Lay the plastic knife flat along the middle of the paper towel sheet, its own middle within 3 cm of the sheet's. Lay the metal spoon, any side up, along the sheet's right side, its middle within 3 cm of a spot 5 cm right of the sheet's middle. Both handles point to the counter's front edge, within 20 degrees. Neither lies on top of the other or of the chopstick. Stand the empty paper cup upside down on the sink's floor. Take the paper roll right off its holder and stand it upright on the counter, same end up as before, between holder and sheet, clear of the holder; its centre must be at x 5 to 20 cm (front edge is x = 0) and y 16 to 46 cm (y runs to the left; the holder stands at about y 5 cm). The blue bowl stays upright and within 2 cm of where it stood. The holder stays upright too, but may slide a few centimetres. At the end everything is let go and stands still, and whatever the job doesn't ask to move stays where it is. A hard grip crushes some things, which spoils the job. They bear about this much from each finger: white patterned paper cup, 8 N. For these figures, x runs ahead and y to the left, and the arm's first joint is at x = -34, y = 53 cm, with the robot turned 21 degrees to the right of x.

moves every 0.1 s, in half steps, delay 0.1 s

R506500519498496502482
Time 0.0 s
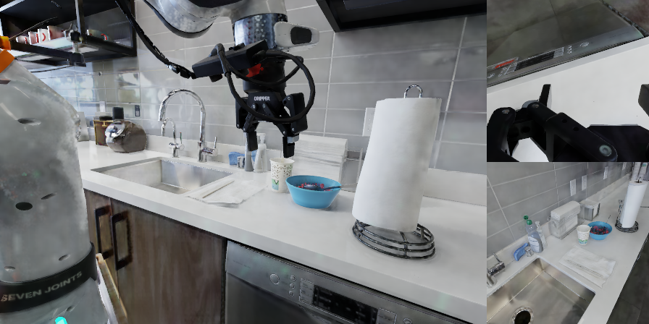C512 R514523359514599508437503577088e396438306

R509500538496492503482
R521500585489480509485
R536498626482472512495
R549498660478466515500
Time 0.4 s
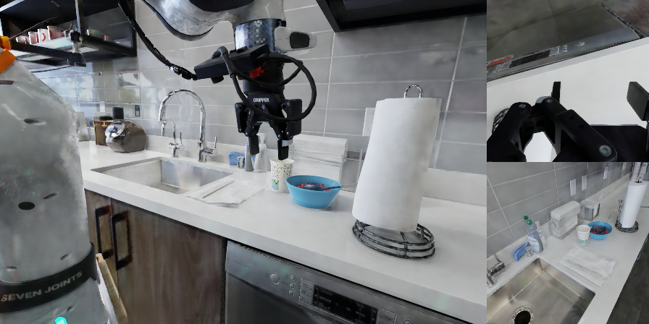C512 R514524366513599506431505572070e403435309

R558502675473464519500
R559504679471464520500
R561506680471464522500
R563504678473464523500
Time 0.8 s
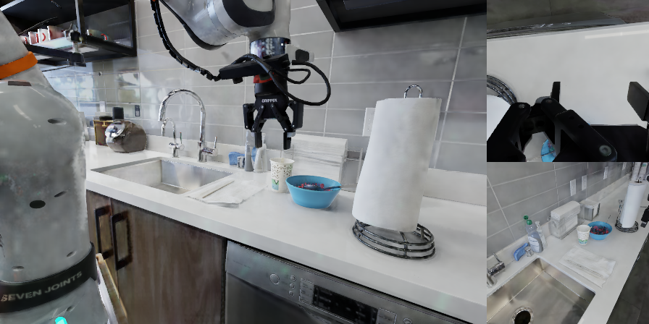C512 R520524391507600495418508557071e423429323

R563502678473462523500
R563500678473462523500
R561500680473462523500
R563498680473462521500
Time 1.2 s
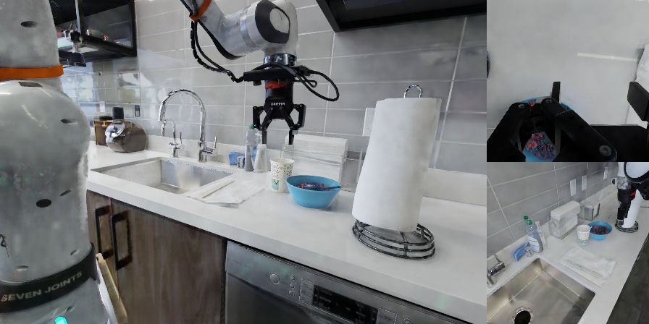C512 R526525419499598482407506537071e445432347

R563498678473462521500
R564498660474466517500
R562498641476470513500
R556494608483476508500
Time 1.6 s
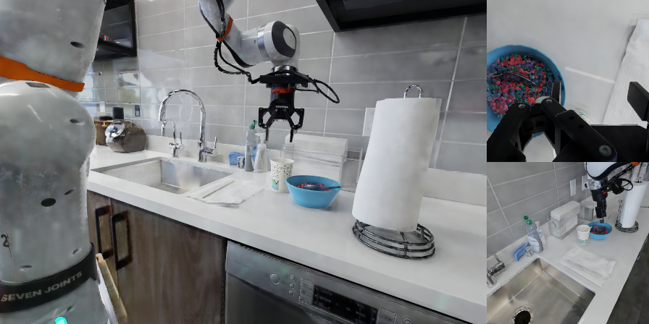C512 R531526439495596472402501522071e458441365

R546490579487484504500
R534486545492490503500
R525484524494494501500
R519482511
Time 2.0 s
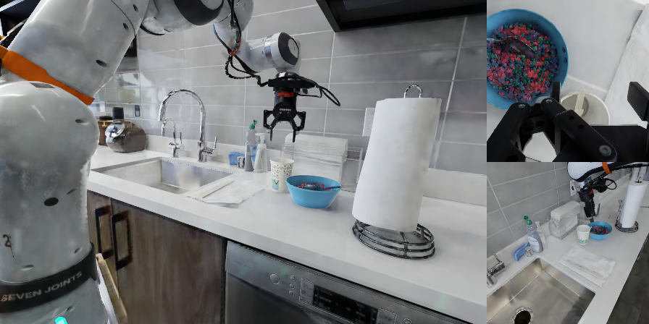C512 R535527448494594467401499516071e466452376

R513482506
R510484501
R508486501
R506492501
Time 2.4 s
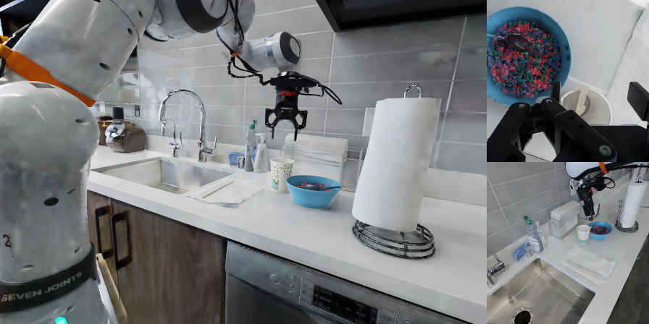C512 R536525449494594466401499515071e467454378

R504496501
hold
hold
hold
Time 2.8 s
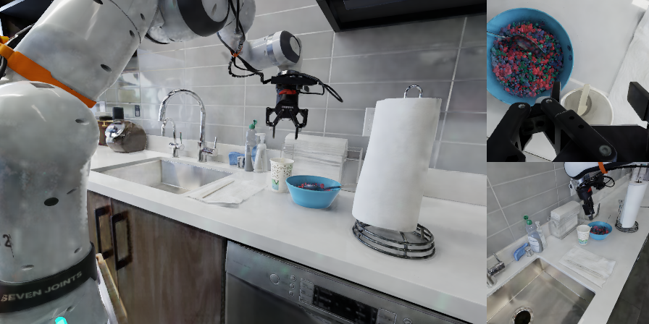C512 R537525449495594466401500514071e468455379

hold
hold
hold
R498526500500496500475
R496548499500490500475
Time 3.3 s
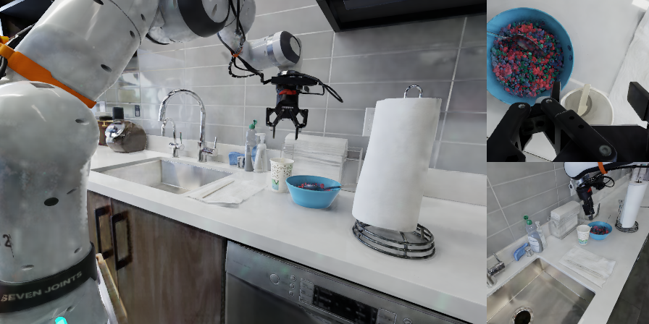C512 R536526449495594465401500513063e468455379

R496564499502488500478
R498556500502490498487
R498552498502494498500
R499542496502496498500
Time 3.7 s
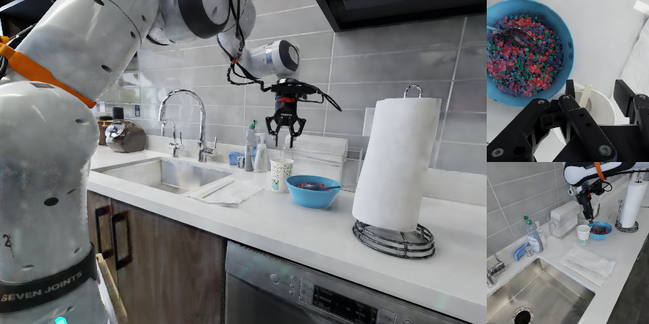C512 R536532449496593464400499509045e468455379

R498540498
R500536498504496499500
R500534498
R500530498
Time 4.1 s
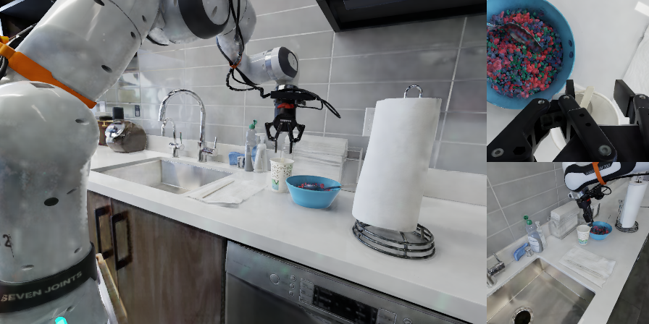C512 R536537449496593464400499508045e468455379

R501528496
R500528498503498496500
R500526498
R500522498502498498460
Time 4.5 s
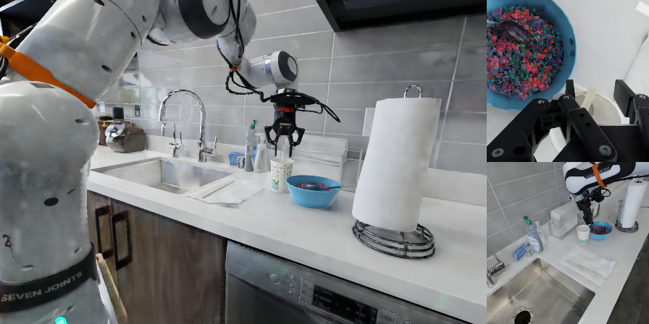C512 R536540449497593464400499507045e468456379

R500516498504498499460
R500512498504498499460
R502510498504500499467
R500510498504500499477
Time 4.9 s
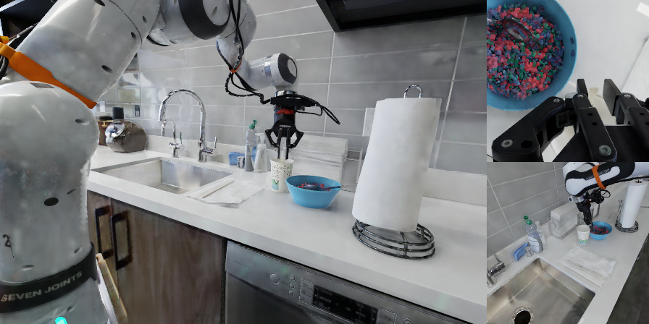C512 R536541449497593464400499506014e468456379

R500508498504500497486
R498508498502500498492
R496508497502500498492
R496508497502500498492
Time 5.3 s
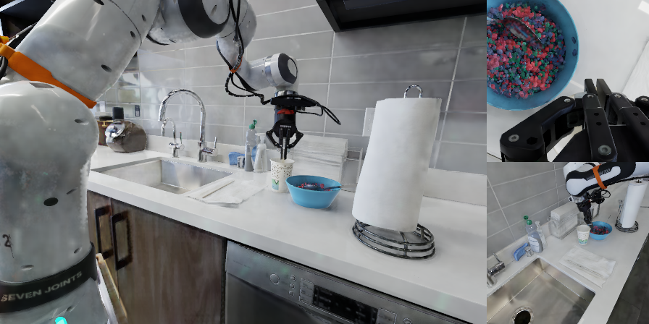C512 R536541449497594465400500506008e468455379

R496508499
R496508499
R498506500
R498506502
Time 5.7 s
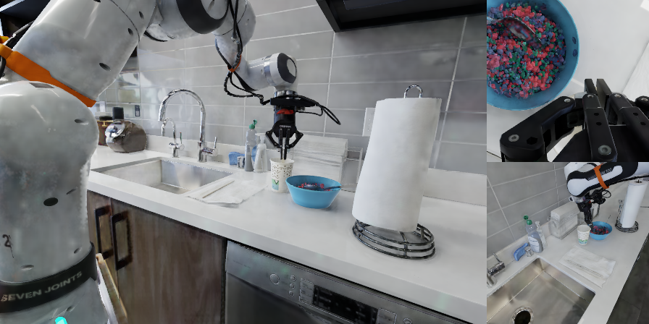C512 R536541449498594466400500506008e467453377

R498506502
R498506502
R498506502
R498506502
R498506502
R498506502
R498506502
R498506502
R498506502
R498506502
R498506502
R498506502
R498506502
R497464479
R495424459
R494382441
R492346426
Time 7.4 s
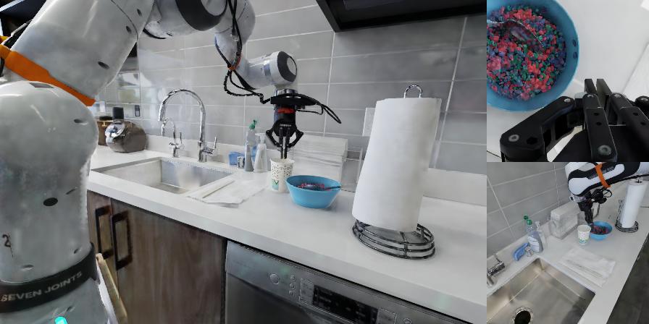C512 R537537446499594467400501506008e466451375

R488370438
R486366442
R485366446496500503492
R487398458495500505492
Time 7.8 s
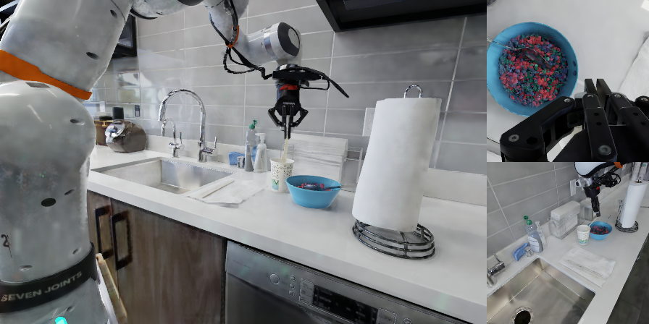C512 R536517438499595467400501506008e462444369

R492428473496500503492
R496458483
R497476490496500503492
R499480492495500505492
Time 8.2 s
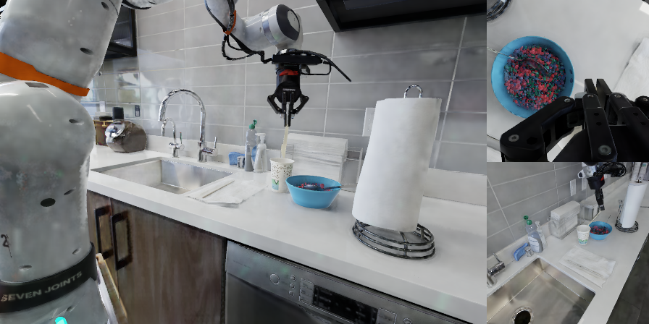C512 R535512436500595468400502506008e460442367

R499480492495500505492
R501480494
R504484501
R503490504
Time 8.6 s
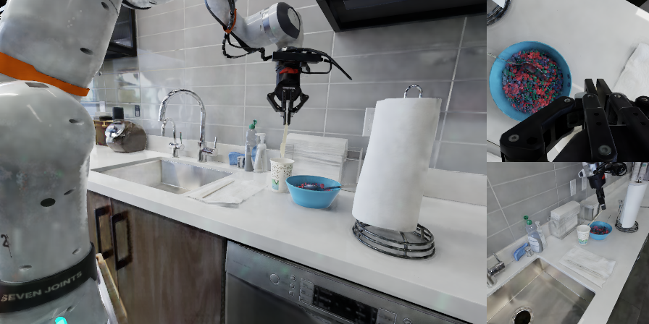C512 R535510434498594466400500506008e461442367

R503498506
R501502506
R499504506
R497502504
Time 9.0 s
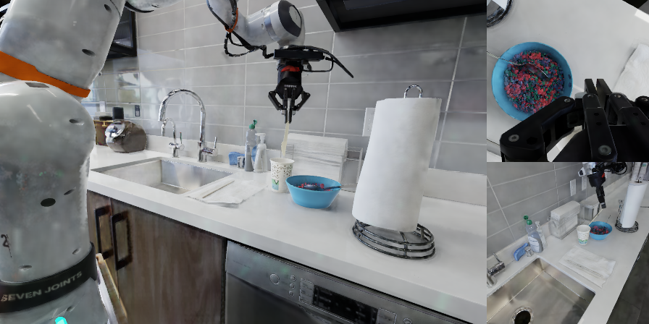C512 R536509435498594465400500506008e461443368

R496500501
R496498499
R496498497
R496498497
R496498497
R496498497
R496498497
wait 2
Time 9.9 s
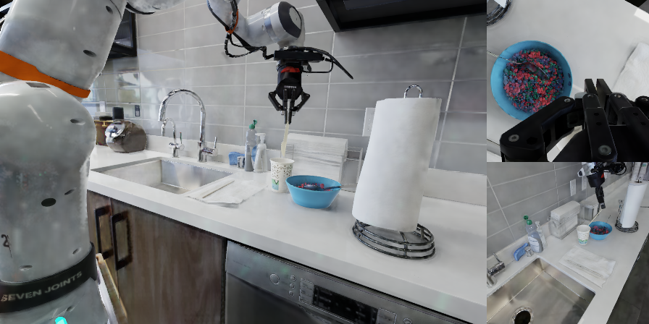C512 R535510436497594466400499506008e461443367

R469508502511506495492
R440516508521512493492
R426522508526516489492
R411530504530518488492
R403536499532520486492
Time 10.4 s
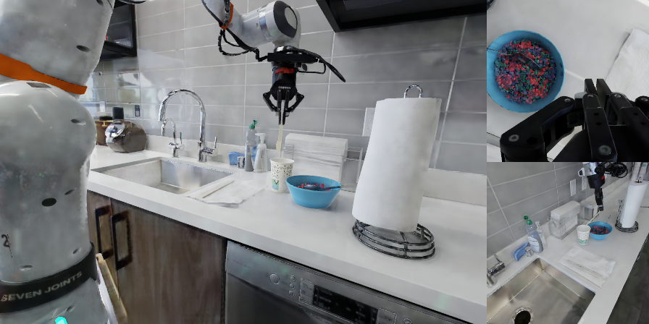C512 R529511439498597476401500511008e456438362

R406540496532520486492
R406552492532520486492
R409562490532520486492
R411566488532520486492
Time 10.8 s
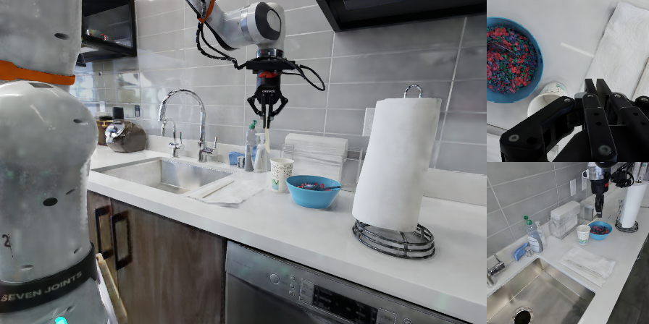C512 R517516441501600492402502520008e445432351

R417576487532520486492
R421580486532520486492
R425584486530520486492
R439564486524516489492
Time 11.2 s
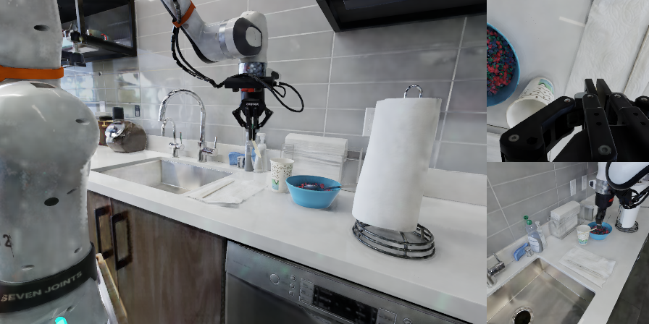C512 R507527442506600507404503529008e437429343

R443564486524516489492
R445566491526516489492
R443576490528516490492
R449564489521512491492
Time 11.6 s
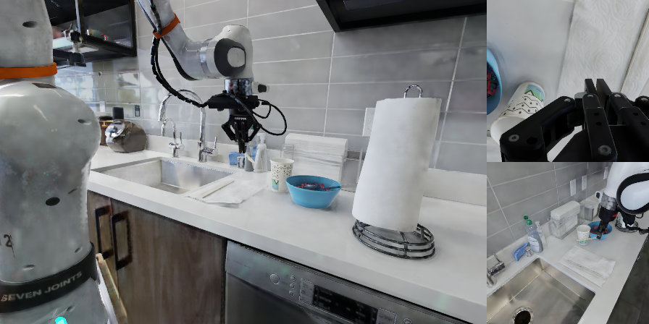C512 R500538442510598518407503536008e433428339

R447566489521514491492
R446566493524514489492
R442572494528516490492
R448560493521512491492
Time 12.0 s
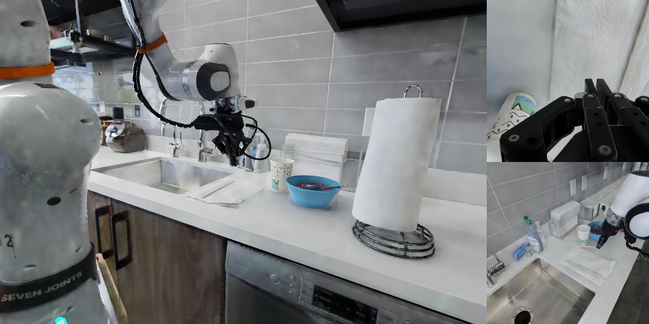C512 R494548441515595528410502542008e432428338

R453566492519512492492
R462566497519510492492
R466568501517510494492
R469566502515508496492
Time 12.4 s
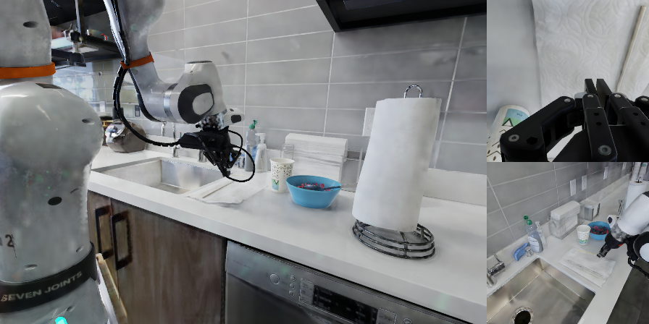C512 R488557440520591536412501548008e432428341

R477558503510504497492
R487548504506502497492
R493540505
R495534505
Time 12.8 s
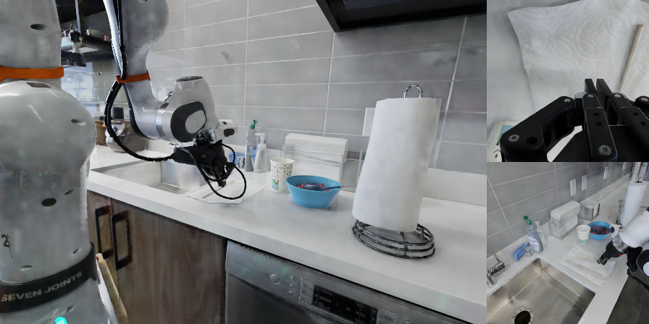C512 R486564440522590538413500550008e435429346

R493530505
R493526507
R493526507
R493526507
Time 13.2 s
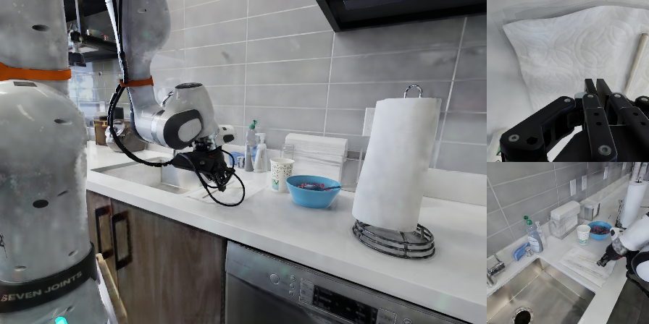C512 R486567439522589539414499551008e437430350

R493524509
R493522509498496500516
R495520507498496500516
R495518505498496500516
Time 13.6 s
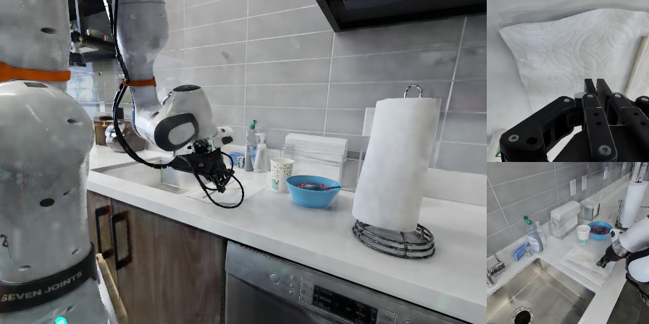C512 R485568439523589539414499551017e438430352

R499514508500496498507
R501508508
R501504508
R501504508
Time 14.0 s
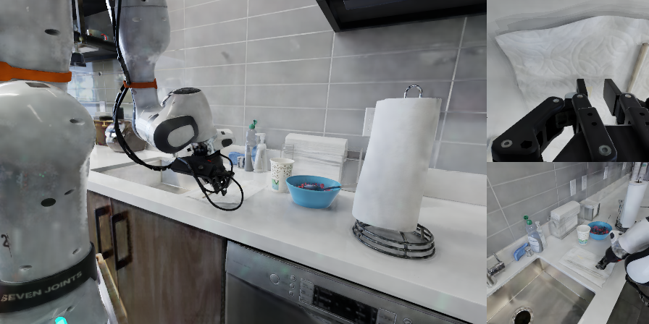C512 R485570440522589539414500551024e439431353

R499500506
hold
hold
hold
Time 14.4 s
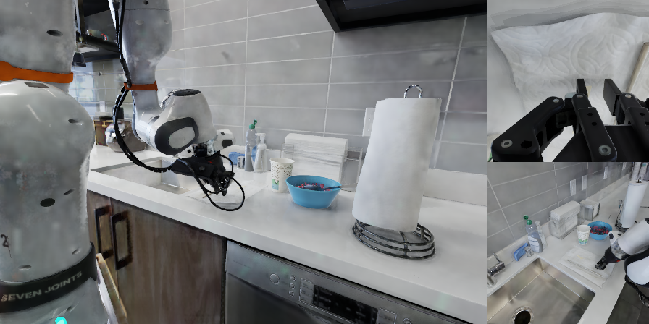C512 R485570441523589540413501549024e440431354

hold
hold
hold
hold
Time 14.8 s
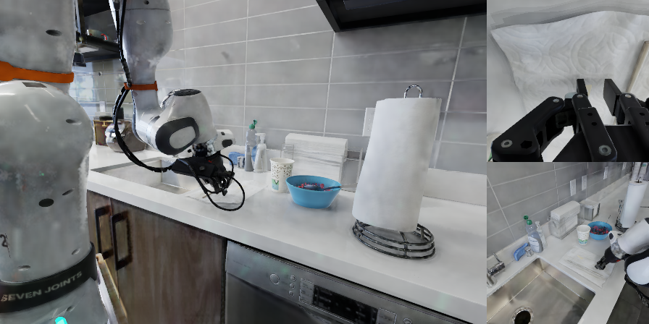C512 R485570441523589540413500549024e440431354

hold
hold
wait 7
R500486498491496505500
R500474498483494508500
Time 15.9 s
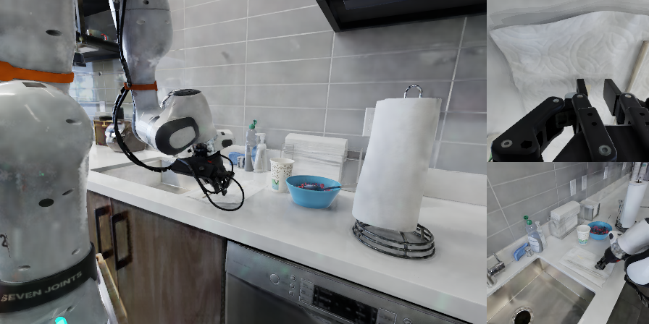C512 R485570441522589540413500549024e439431353

R508446503464486513540
R520422505448482515540e463484447
R539424511437472502540
R549432525437464488540
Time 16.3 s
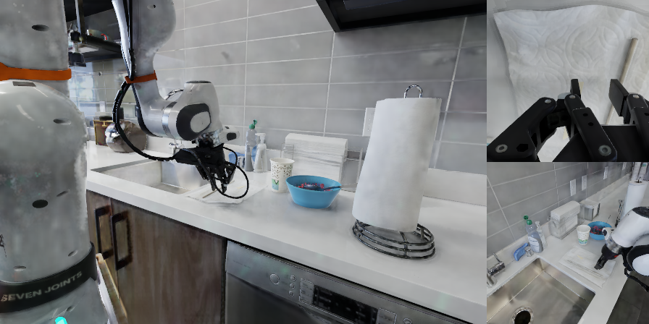C512 R485564441513596523408503539045e437430349

R550456535440456480540
R547482541442454478535
R544498546442452480526
R545504554442452482517
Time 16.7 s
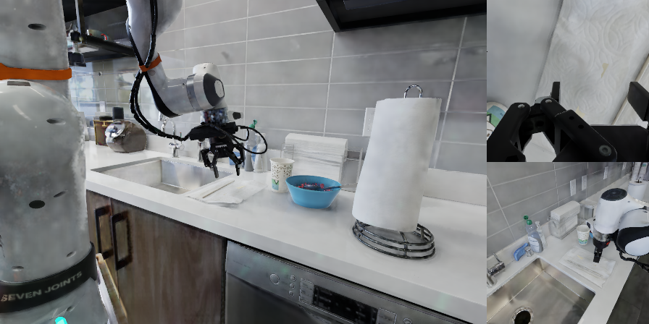C512 R492556443526597497404526512080e439431351

R545506558442452482508
R542506562440450482500
R542506562440450482500
R540504560440448482500
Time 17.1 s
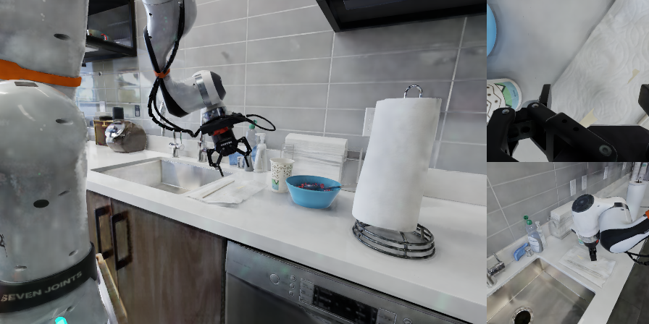C512 R499555448542588479410538480088e447435361

R540504560438448482500
R541504556438448482500
R541504556436450481500
R541506554436450481500
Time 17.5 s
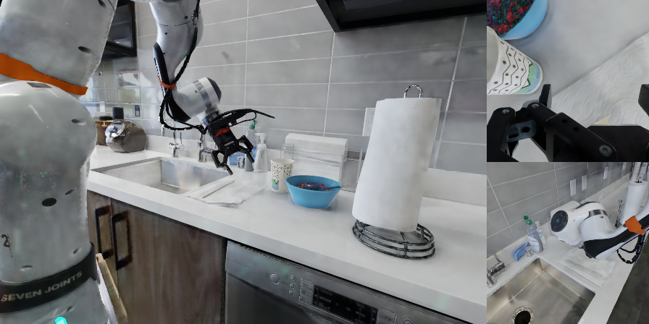C512 R506553454560573469425539446088e452442372

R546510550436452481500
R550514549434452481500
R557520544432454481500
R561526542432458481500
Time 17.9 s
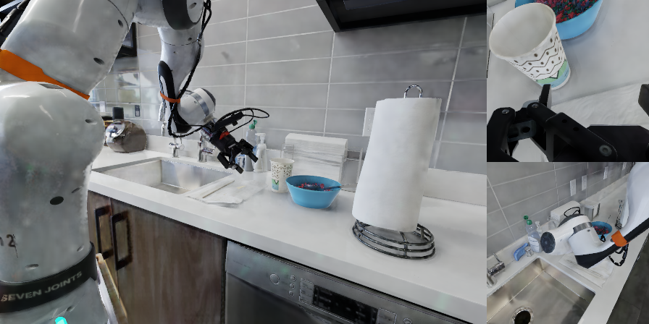C512 R514552460577555468447527419088e453450381

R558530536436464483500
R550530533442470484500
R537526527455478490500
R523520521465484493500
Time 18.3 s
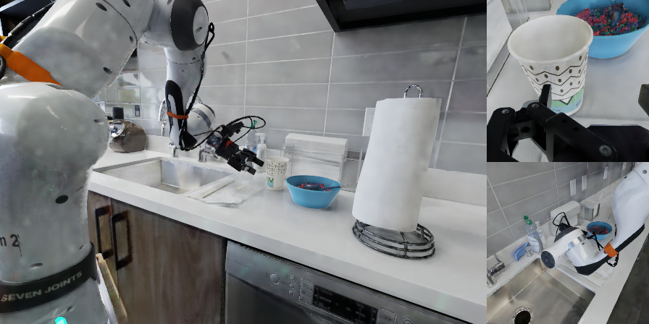C512 R522555464588539471465509407088e454456388

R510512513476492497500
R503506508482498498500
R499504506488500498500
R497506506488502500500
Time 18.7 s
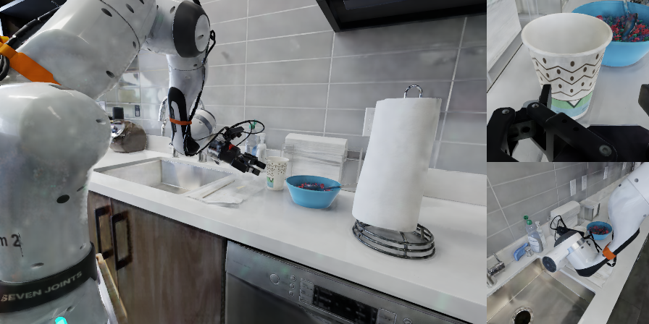C512 R524556465589535472469504405088e455458390

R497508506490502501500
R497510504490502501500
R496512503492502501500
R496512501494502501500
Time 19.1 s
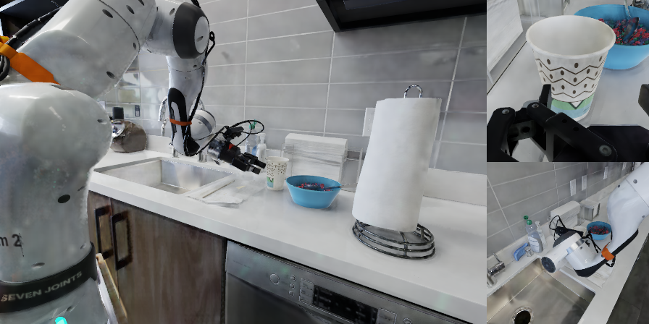C512 R524556466590534472470501405088e454459391

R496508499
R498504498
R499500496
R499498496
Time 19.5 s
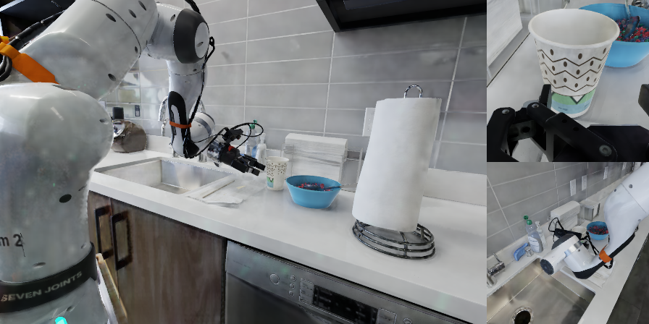C512 R524557466589534471469499405088e454461392

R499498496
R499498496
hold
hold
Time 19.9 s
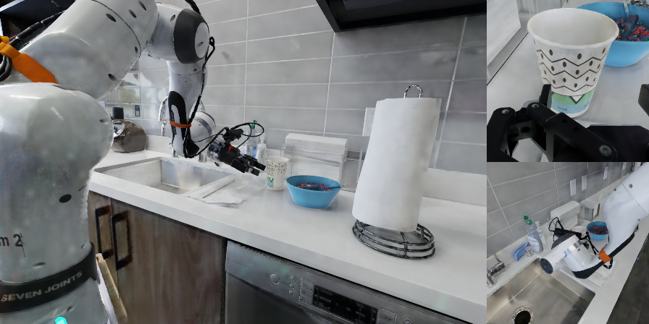C512 R524557466589534470468499405088e454461392

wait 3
R523510509
R540518519
R553526529
R544528532
R545534526
R544532520
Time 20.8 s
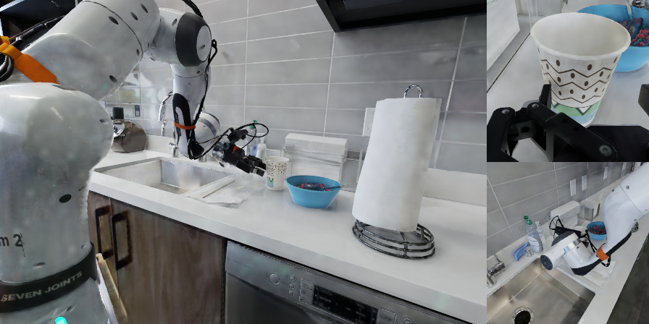C512 R529558466589534468466499406088e456463393

R544530516
R543526514
R536524515502494500500
R532522516502494500500
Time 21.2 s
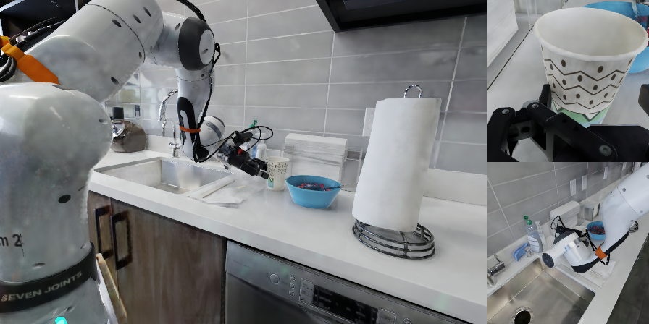C512 R534561465588534467466499406088e457465394

R530520516502494500500
R530520516502494500500
R532522516502492500500
R526520518502492500487
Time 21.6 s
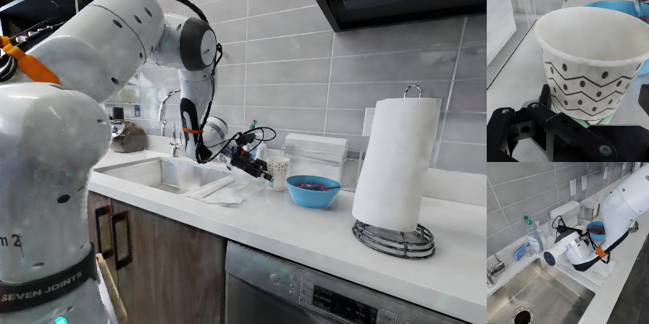C512 R536561464588534467466499406088e458465393

R522518519500492500487
R515516520500494498490
R513514520500494498500
R513514520502494498500
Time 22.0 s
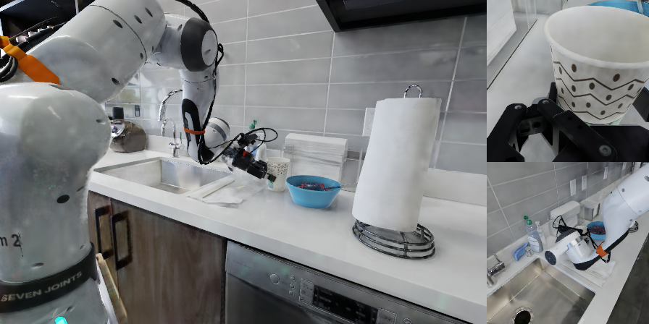C512 R537562464588534468466499406075e459466393

R513514520502494498500
R510514517
R509510511
R505506507
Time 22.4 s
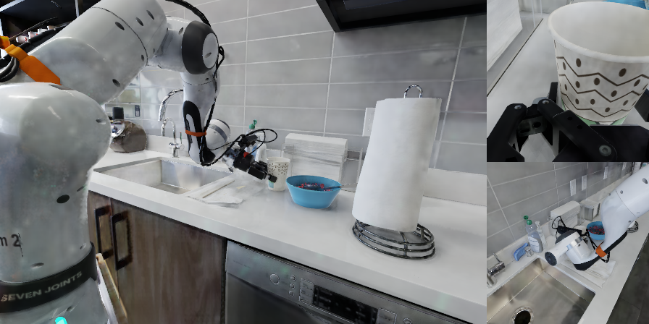C512 R538563466589534470468499405075e459467394

R502502502
hold
hold
hold
